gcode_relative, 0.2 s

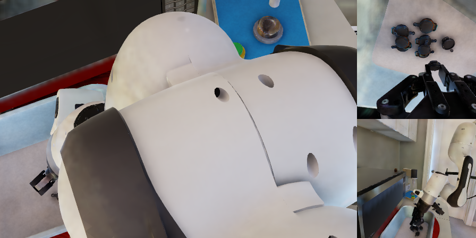R 595 161 55, 36 24 -90, -52 86 2, 21. Camera 162 90 954, 45 -14 -88, -31 -95 0

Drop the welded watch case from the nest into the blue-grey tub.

G91 G1 X-0.3 Y3.9 Z-4.2 A0.0 B0.0 C0.1 S11.3
